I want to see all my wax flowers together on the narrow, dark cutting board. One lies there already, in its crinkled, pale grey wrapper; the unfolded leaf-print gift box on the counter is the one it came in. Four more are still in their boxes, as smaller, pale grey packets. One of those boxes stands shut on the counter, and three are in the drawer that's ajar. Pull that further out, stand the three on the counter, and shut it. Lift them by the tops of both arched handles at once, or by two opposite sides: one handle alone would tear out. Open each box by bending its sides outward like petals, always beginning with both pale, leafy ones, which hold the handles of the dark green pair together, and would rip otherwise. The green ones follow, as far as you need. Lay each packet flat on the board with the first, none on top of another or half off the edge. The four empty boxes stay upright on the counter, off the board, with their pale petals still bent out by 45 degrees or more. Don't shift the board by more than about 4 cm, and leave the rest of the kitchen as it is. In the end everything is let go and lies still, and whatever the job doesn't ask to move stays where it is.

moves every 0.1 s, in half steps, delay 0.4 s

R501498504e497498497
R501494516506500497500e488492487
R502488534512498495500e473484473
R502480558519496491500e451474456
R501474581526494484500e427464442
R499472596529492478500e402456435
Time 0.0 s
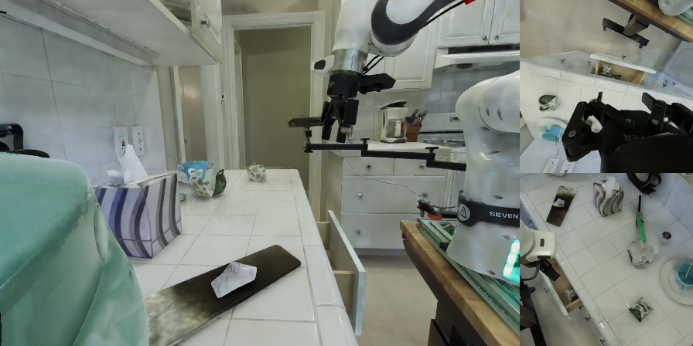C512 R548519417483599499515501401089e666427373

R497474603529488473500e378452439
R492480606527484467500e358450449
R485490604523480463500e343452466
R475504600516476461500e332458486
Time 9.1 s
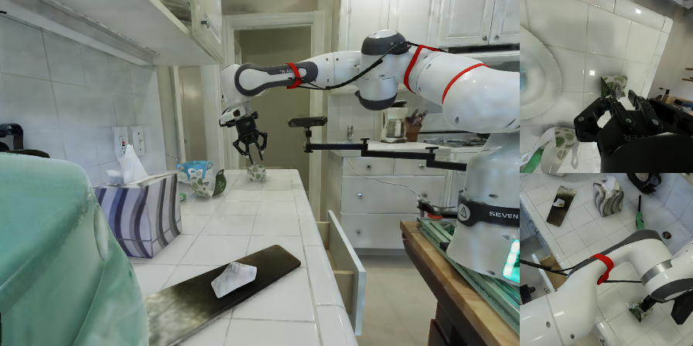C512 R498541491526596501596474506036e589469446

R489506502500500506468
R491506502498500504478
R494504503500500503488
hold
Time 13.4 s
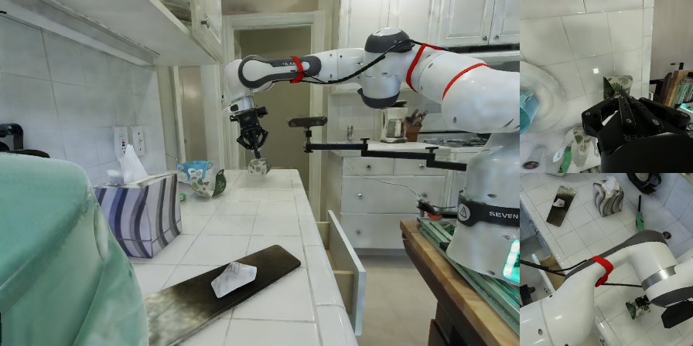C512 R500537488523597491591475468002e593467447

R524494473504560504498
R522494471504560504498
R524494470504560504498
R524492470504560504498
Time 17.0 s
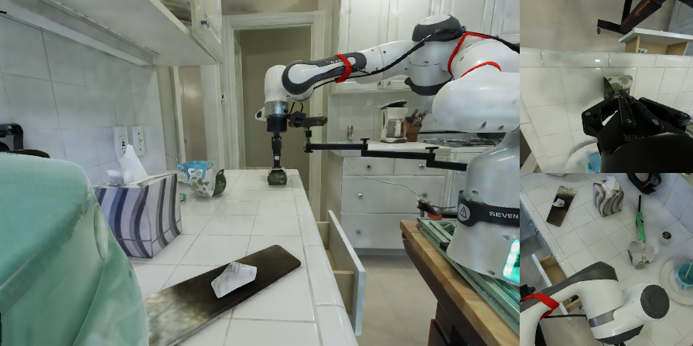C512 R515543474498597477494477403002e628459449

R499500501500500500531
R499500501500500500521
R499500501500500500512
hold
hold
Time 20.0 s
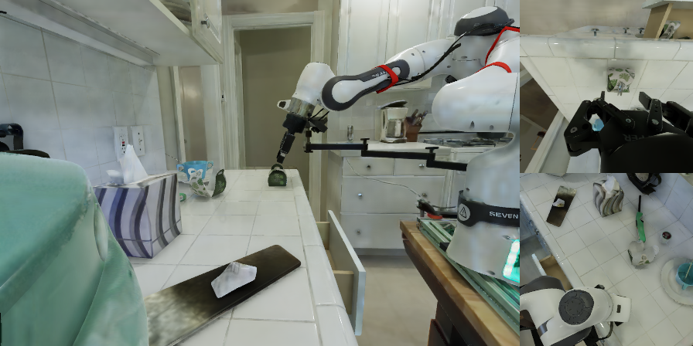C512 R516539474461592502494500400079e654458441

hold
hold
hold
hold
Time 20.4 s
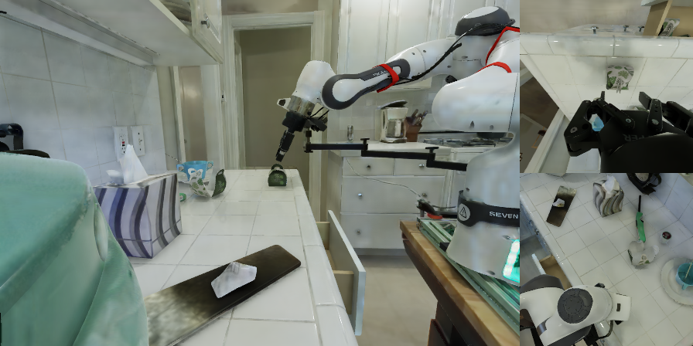C512 R516538474460592502494500400079e655458441

hold
hold
R490514501501500516500
R481526504502500531500
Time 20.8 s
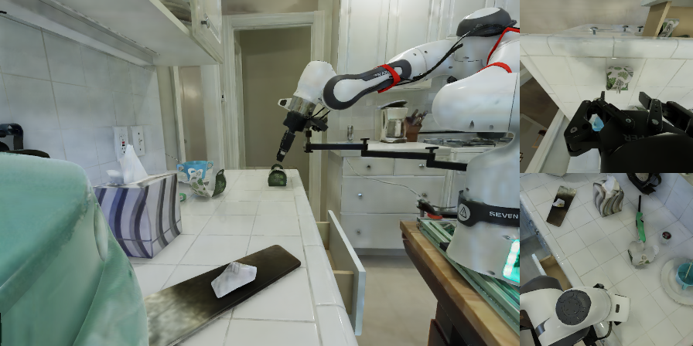C512 R516538473459591502494500400079e656460441

R477542502501498545500
R479554498498498551500
R476554495496498555500
R472550493496496555500
R469540493496498539500
R470532495496498523500
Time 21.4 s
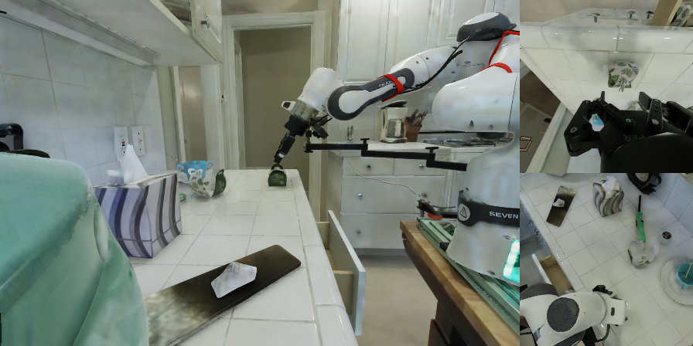C512 R513541475444583506494503400079e659465442

R473520500497500511500
R477514508
R483514511
R485516511
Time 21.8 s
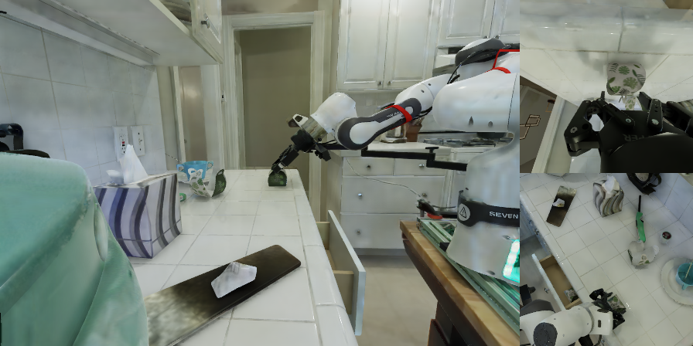C512 R510547473427568504495500400079e664477444

R487516509
R488516508
R491516508500500497469
R493514507500500497469
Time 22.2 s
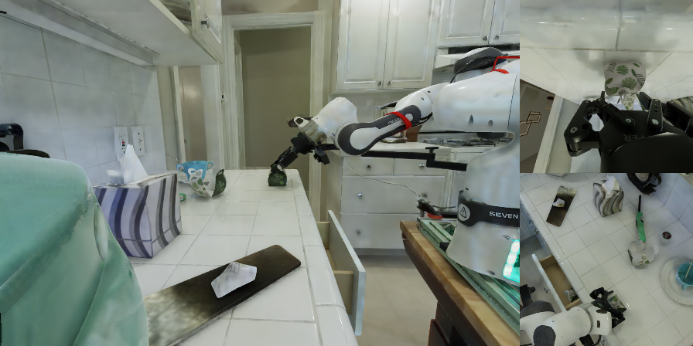C512 R509547473425566503495499400079e664481445

R491508505500500492472
R493504504499500484482
R493504501498500469486
R494504503499500455486
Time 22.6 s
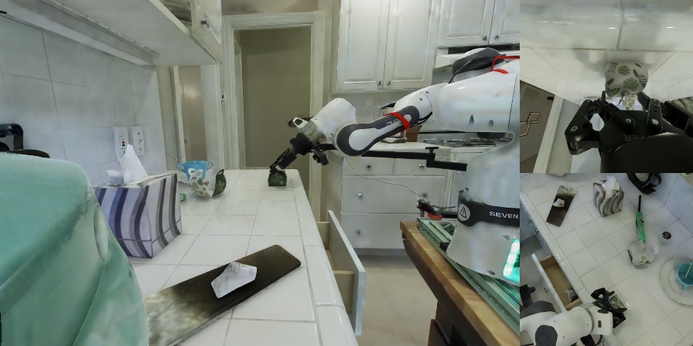C512 R508548474425566503495499400065e663481445

R494506503499500443486
R496506501500500438490
R496508501500500435490
R499508501500500435490
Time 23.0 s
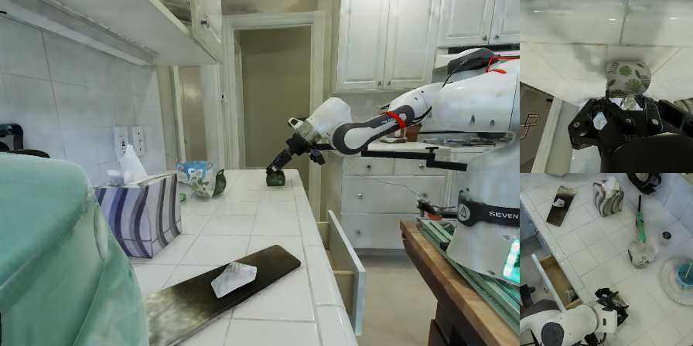C512 R505549474432573502495499400062e656478448

R501510501500502438490
R504510502500502438490
R508510503498502439490
R508510503497500438490
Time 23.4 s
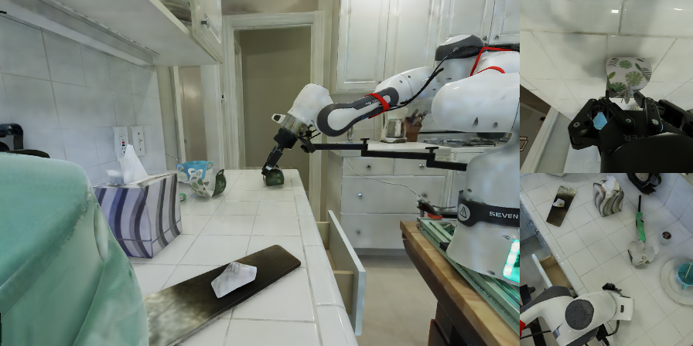C512 R502549474452588501496499400062e646470449

R511514503497500438490
R511516503495500439490
R511518503494500437490
R514518503492498439490
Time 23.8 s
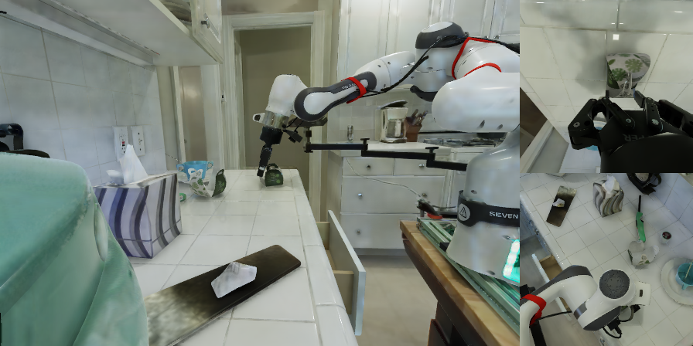C512 R499551474477597502495501400062e628463450

R517512501492498453490
R520514498490496454490
R527516497489496453490
R531516496487496460490
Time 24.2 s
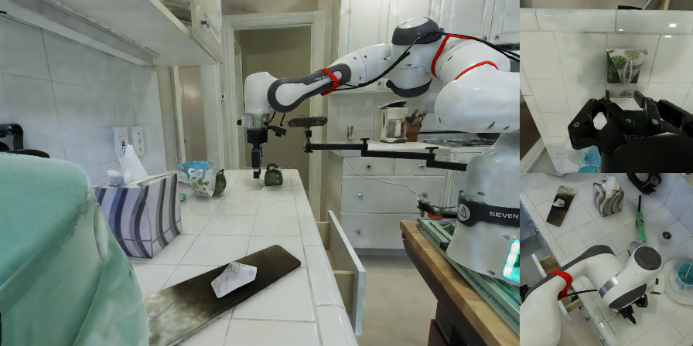C512 R496553475507600503493503400061e608461448

R526516490486496461490
R526518487483496464490
R526520484481496468490
R525524483481496474490
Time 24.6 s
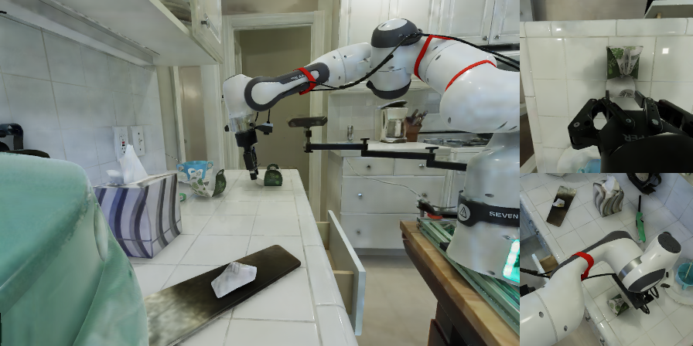C512 R495553477524597505493507400061e593463445

R528524480480496481490
R531524480479498484490
R535522482479498486490
R536522480481496488490
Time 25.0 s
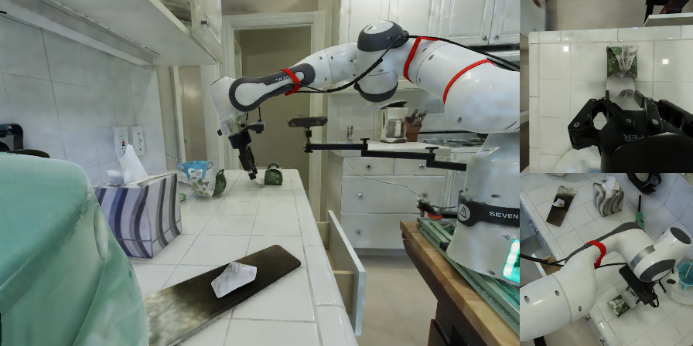C512 R495553477534594506494508401061e585465442

R528520483483496491490
R518514487490498495490
R509506492
R504502496
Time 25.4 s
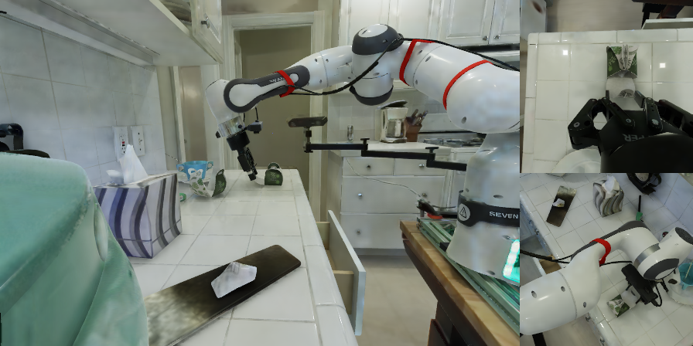C512 R497555476538592500494503400061e582467441

hold
hold
hold
R501500499501500499517
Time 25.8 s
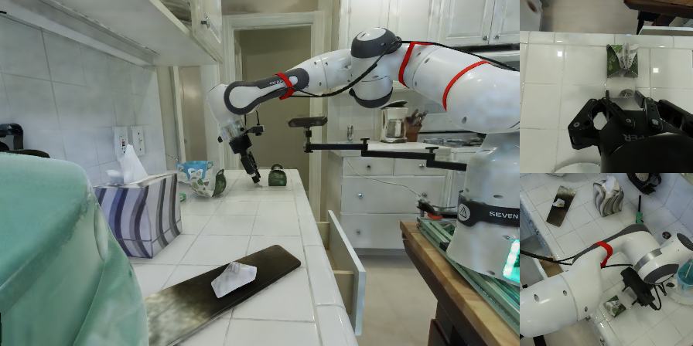C512 R498556475540592498495500400061e582468442

R501500499500500497517
R507490499500500497517
R510482499501500499508
R534448498
R561412498
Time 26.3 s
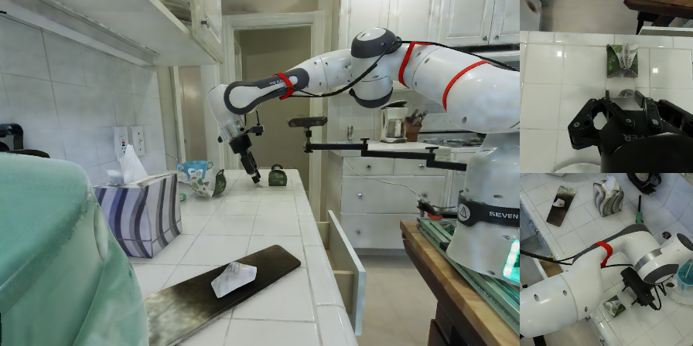C512 R499556475540592497495499400070e582468442

R588416498
R606434497
R612462494
R599496490504496499500
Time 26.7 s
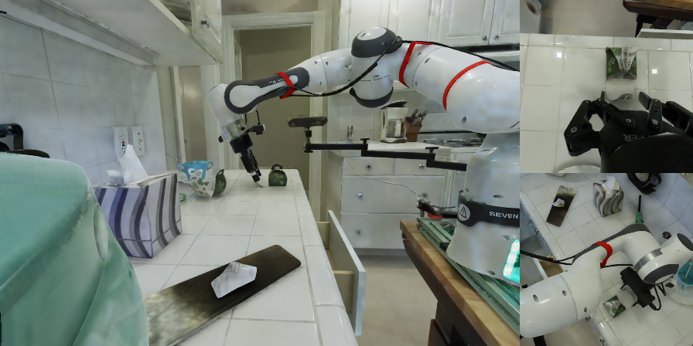C512 R501553474541591496494498400078e585466442

R583520489506496500500
R554528488507498502500
R532526490507498505500
R513514493508500503500
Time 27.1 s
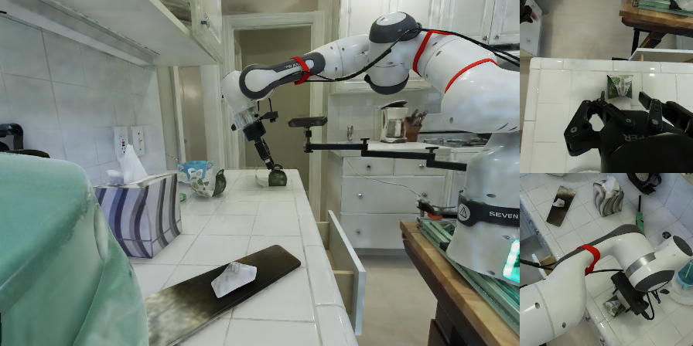C512 R517546475542591495494497400078e598458444

R503502500510500505500
R497494503510500505500
R495490507510500505500
R495488510510500505469
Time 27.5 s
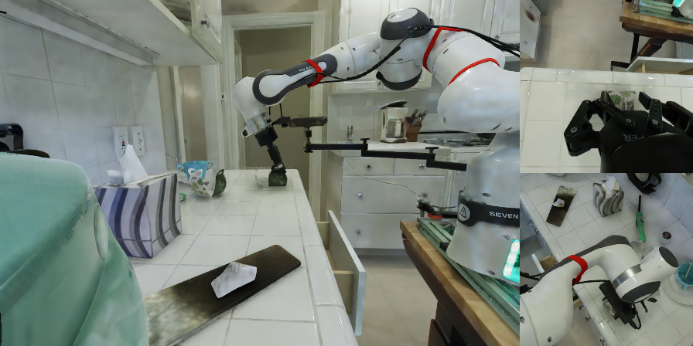C512 R523551473543590494495496400078e604456445

R495488510510500505469
R498486510511500512473
R502488509511500517482
R511490506509500530482
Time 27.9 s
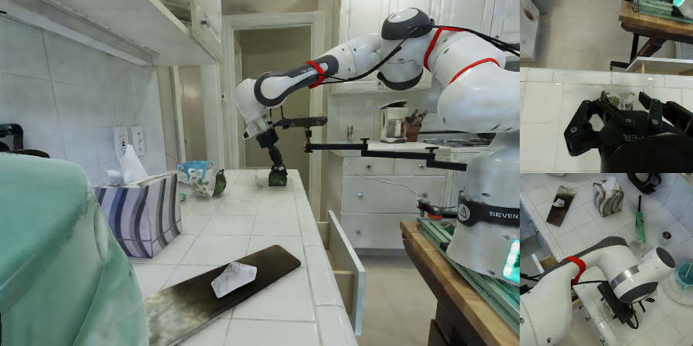C512 R523551472543590494495496400075e605456445

R518494505508500539482
R524498502508500547490
R527500500508500550490
R526502498506500551490
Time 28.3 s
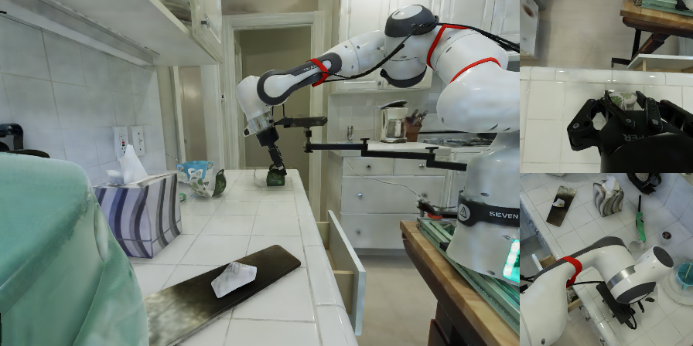C512 R522550473533594496495498400065e613453445

R520502495506500551490
R513500493506498554490
R506498492505498555490
R502496493505498558490
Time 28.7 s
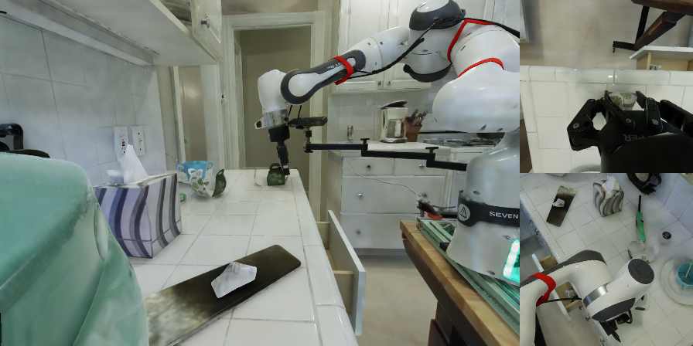C512 R526551474512599497494498400065e628451443

R499496496505498558490
R497496497503498560490
R496494496503496560490
R494496500502496561490
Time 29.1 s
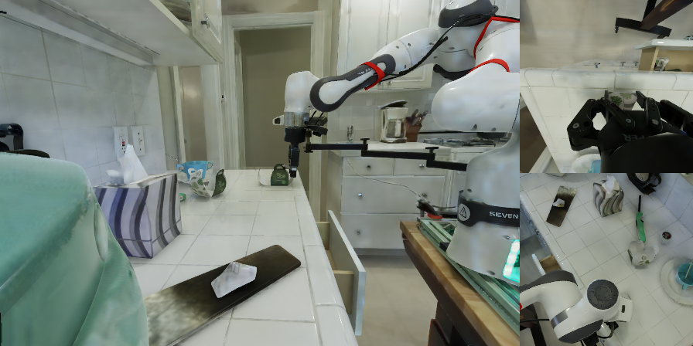C512 R530553474484599501494500400065e649453440

R493498501503496560490
R490496504501498545490
R488496505503498544490
R488496508504496545490
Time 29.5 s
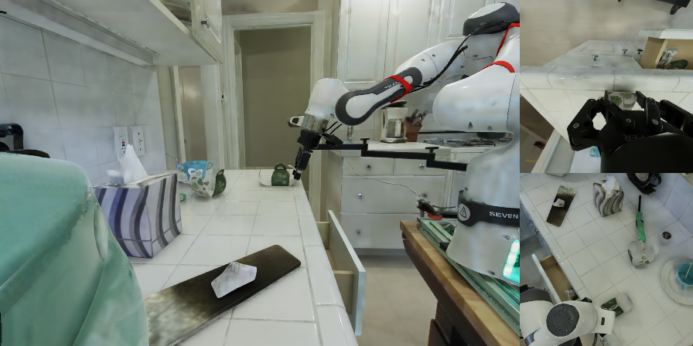C512 R532554473462592502494500400065e663460437

R488496511506496538490
R491496511506498536490
R491496511506498533490
R491494511505498528490
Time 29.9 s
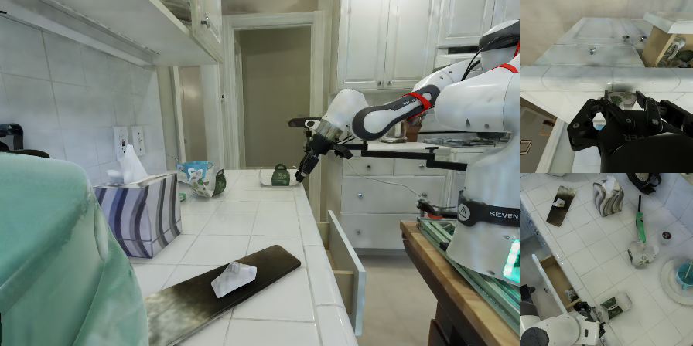C512 R532556472441581502494498400065e674471434

R492494512505498523490
R491492514505498517490
R491492514505500512490
R492492515507500507490
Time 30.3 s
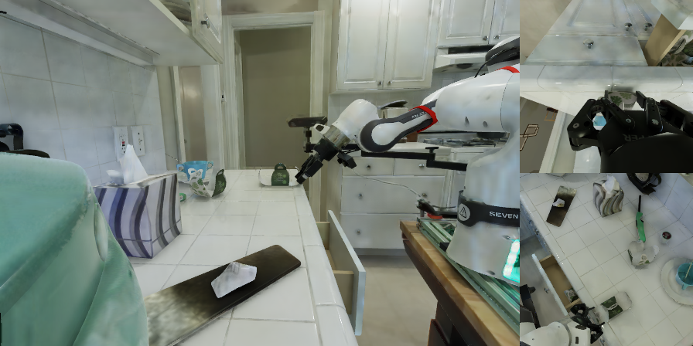C512 R533556471432573502494498400065e679478432

R494492514507500505490
R495492515507500505490
R495494515504500504490
R497496514
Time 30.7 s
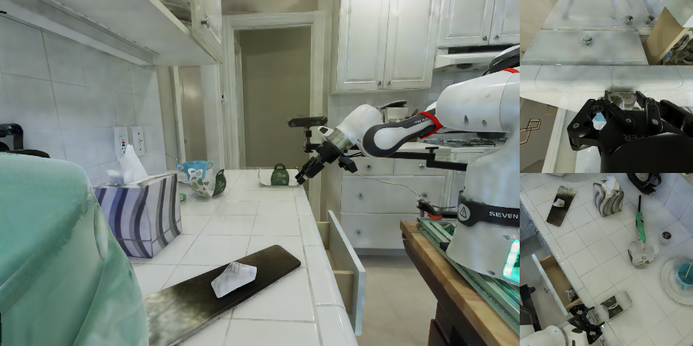C512 R532556471428569502495497400065e681483431

R497498511
R498498507
hold
hold
